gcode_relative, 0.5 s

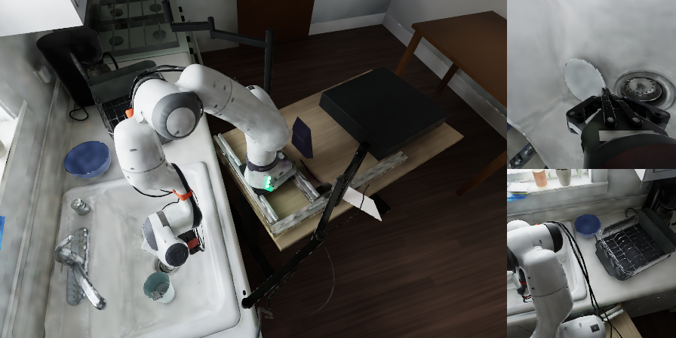R 476 28 -147, 20 -55 -81, 7 83 -55, 4. Camera 336 534 922, -28 -49 -82, -87 49 0

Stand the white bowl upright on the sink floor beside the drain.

G91 G1 X-0.5 Y0.1 Z-1.2 A0.0 B0.0 C0.0 S22.5
